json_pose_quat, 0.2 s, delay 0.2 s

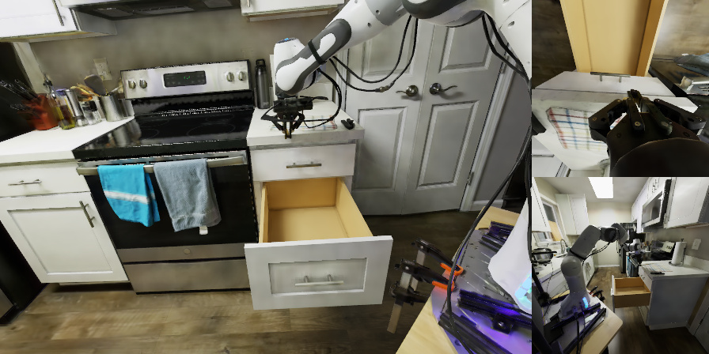R 758 -111 6, 16 -13 -98, 64 77 0, 13. Camera 59 607 321, 69 -58 -44, -67 -74 -7
{"arm": {"position": [0.758, -0.111, 0.006], "rotation": [0.099, 0.336, 0.936, -0.036], "gripper": 0.013}}

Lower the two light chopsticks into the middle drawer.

{"arm": {"position": [0.754, -0.108, 0.045], "rotation": [0.098, 0.338, 0.935, -0.036], "gripper": 0.000}}
